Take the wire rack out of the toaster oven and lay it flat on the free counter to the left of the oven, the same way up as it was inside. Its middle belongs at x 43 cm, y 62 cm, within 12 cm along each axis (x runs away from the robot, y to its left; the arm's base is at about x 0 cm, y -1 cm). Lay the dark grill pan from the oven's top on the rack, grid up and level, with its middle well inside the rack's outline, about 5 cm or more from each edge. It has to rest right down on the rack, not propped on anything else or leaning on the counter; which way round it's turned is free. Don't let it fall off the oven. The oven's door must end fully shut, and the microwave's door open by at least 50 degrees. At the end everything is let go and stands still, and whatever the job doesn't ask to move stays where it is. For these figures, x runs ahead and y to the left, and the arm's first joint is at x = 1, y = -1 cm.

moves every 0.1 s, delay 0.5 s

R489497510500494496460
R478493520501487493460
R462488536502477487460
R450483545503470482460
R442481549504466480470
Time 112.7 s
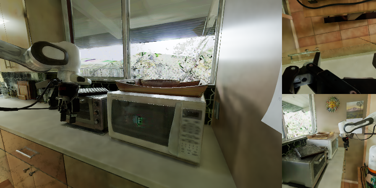C511 R421557364501597475418515555089e348476287

R441479548504465478480
R444479548504465478490
R446479548504465478500
R447480550504465478500
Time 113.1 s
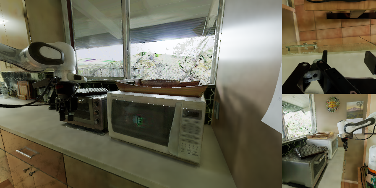C511 R415555371511597476413520544062e348477285

R447479552503465478500
R446477554503464478500
R445476557502464479500
R443475559501464479500
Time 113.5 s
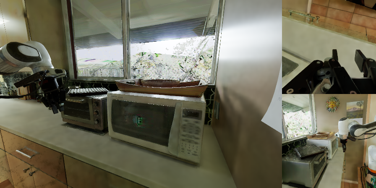C511 R396550388536592488408538512036e347480279

R442476560501464480500
R441477561501465480500
R440477562500465480500
R444479557500468481500
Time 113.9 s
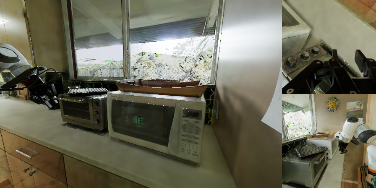C511 R379545403557582510420558483036e347481277

R448481552500471483500
R460484542500478487500
R471486534500483489500
R484489523499490493500
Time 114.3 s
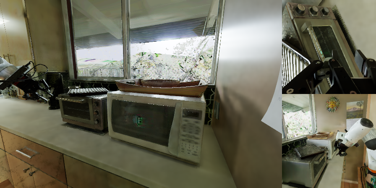C511 R361538419565568535445573460036e347479280

R492492516499494496500
R497493511500497497500
R498493509
R499493507
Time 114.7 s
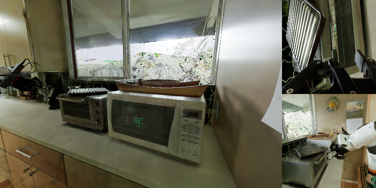C511 R346534432562557554470581449036e347477286

R499494507
R500495506
R500497504
R500498502
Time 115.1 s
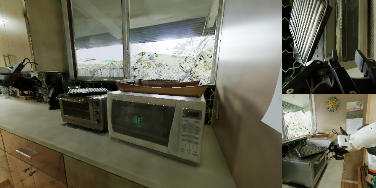C511 R343534435560555558476581447036e347476288

R499500501
hold
hold
hold
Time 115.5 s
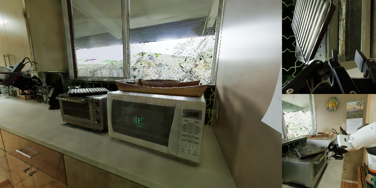C511 R343532436561554558478582447036e346476288

hold
hold
R517503497504499501464
R534506494507497502464
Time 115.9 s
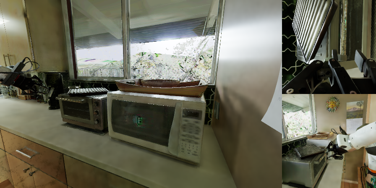C511 R343532437561554559479582447036e346476289

R555511489512496504467
R570514483516495505477
R571514477517495505487
R567513474517495504500
R553510481514497504500
R542508490511498503500
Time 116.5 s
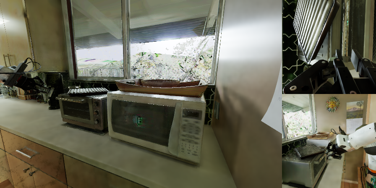C511 R347533438559553561479583448019e346477287

R529504503507499503500
R522503513505500503500
R515502519503501503500
R510502524502501503500
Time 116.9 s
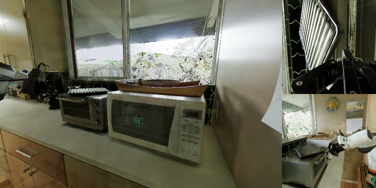C511 R366536437553545572479589459000e343481280

R504501520502500503500
R501501514502500503500
R490500494501500503500e511499488
R479500476e520507463
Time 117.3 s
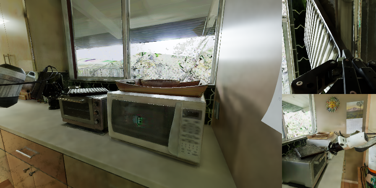C511 R377537438552541575479591464000e336483281

R454500476495503500536
R435502479490506498536
R424503488486507497533
R422504498484507496524
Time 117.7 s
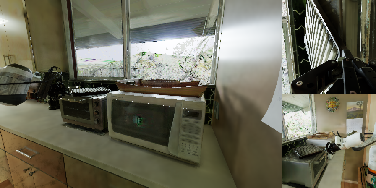C511 R379538442552541575479591465000e334482287

R437506505485507498514
R451508509486506499505
R472509508490505501500
R487508505493504502500
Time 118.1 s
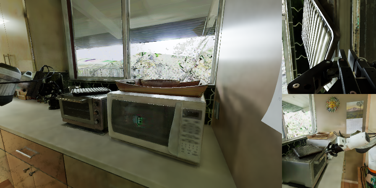C511 R366537438554543572480590462017e340481282

R497506501495503502500
R501504498496503502500
R501502496497503501500
R501501495498503501500
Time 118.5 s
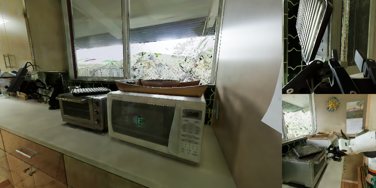C511 R347537438560547565483587453036e343478286

R501501495
R500501496
R500501497
hold
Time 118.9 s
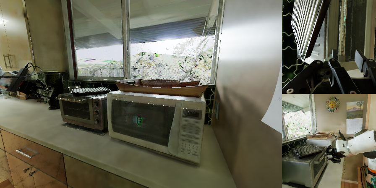C511 R345538440560550562481585450036e345476292

hold
hold
R510508509
R520517519
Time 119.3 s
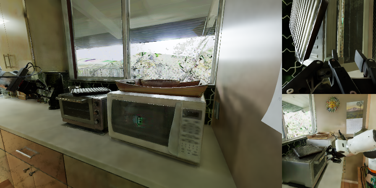C511 R345538440561552560479584449036e345476292

R530525528
R535531536
R530531534
R524528530501498502500
R512519521502498502500
R503510515503498502500
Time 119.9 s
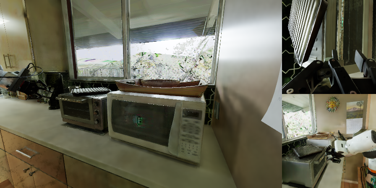C511 R348540441562552559479583449036e345475294

R497504511503498501464
R496501508503497501464
R498501507503498501467
R499501506503498501477
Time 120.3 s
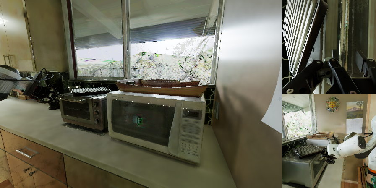C511 R358547448563552558479583448036e345473303

R499504505502498501485
R499504505502498501485
R499504505502498501485
R499504505
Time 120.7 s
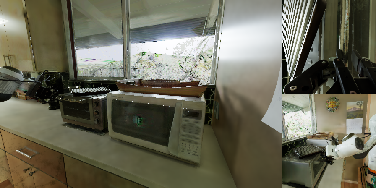C511 R358549450563552558479583448020e346473306

R499504505
R499504505
R499504505
R493510490502498501490
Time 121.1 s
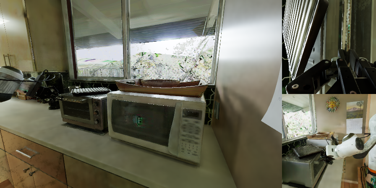C511 R358548450563551559480583449016e345473306

R487515476503498501490
R481526460504498501490
R475536445504498500490
R472549439503498500490
R472559437503497500490
R475569442503498501490
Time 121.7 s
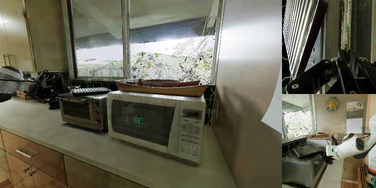C511 R358548450563551559480584449016e345473304

R478575448503498501490
R483580458505498500490
R487582467506498499490
R493579479508498498490
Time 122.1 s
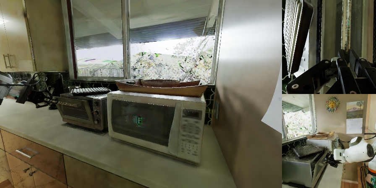C511 R354553440564545562482587455016e341476296

R497575489508499498490
R500562496507500498490e457517539
R503549501506500498490e460521532
R503528503504501499490
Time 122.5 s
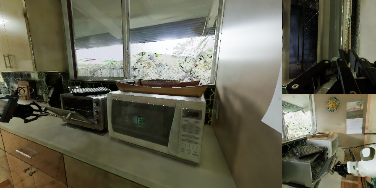C511 R347571425565538566485591462016e335480290

R503513503
R503503502
R503499501
R503498501
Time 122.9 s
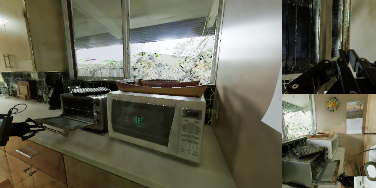C511 R345592421565530570488595470016e323485297

R503498501
R503498501
R503498501
R503498501
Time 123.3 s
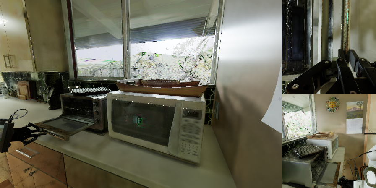C511 R345597421565529570488595472016e318488302

R503498501
R503497501
R502497501
R502497501
R502497501500500499514
R502497501500500499513
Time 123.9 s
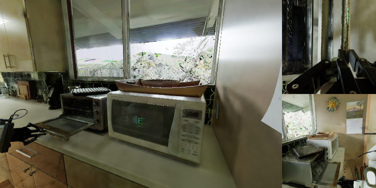C511 R345598421565529570488595472016e317488302

R502497501500500499513
hold
hold
R498502499
R498502499
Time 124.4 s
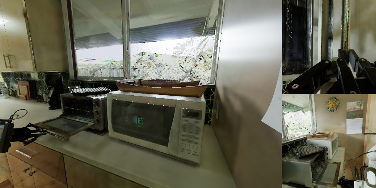C511 R346597421565528571488595473020e317488302

R498502499
R498502499
R498502499
R498502499
